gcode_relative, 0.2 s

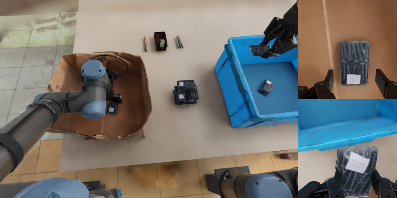R 471 -405 373, -12 20 -97, -98 13 15, 45. L 437 211 64, 0 0 -100, -18 -98 0, 65. Camera 119 55 835, 39 -5 -92, -9 -100 2

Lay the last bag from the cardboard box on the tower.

T1 G91 G1 X5.6 Y13.6 Z-15.4 A-0.1 B-0.5 C0.3 S5.5
T2 G91 G1 X0.0 Y0.0 Z0.0 A0.0 B0.0 C0.0 S64.6
